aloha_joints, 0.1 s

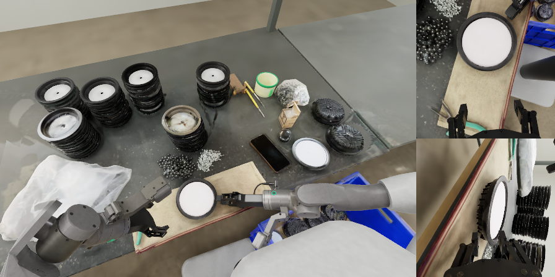R joints 63 72 -107 -131 -35 7 0, 299 -16 41, 40 81 -42, 18 38 91, 30. L joints -117 87 109 -135 -59 61 -44, 291 183 121, 17 -42 -89, -93 -37 0, 72. Camera 129 86 714, 52 -17 -84, -31 -95 0
[-2.039, 1.513, 1.894, -2.348, -1.030, 1.068, -0.768, 1.00, 1.104, 1.248, -1.866, -2.294, -0.606, 0.120, -0.008, 0.42]

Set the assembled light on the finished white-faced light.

[-2.039, 1.513, 1.894, -2.348, -1.030, 1.068, -0.767, 1.00, 1.102, 1.245, -1.867, -2.295, -0.607, 0.120, -0.005, 0.40]
